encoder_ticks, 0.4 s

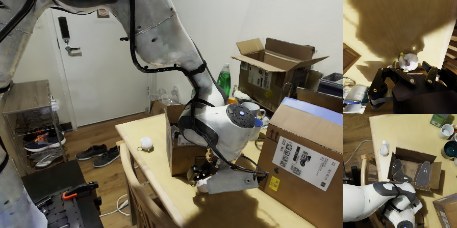R joints 0 33 -16 -122 52 145 -126, 540 -115 43, 11 30 -95, -92 40 2, 85. Camera 130 -469 594, 51 71 -48, 82 -57 3
2052,2419,1863,657,2639,3697,615,85

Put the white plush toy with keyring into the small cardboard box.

2049,2437,1875,661,2659,3727,602,46
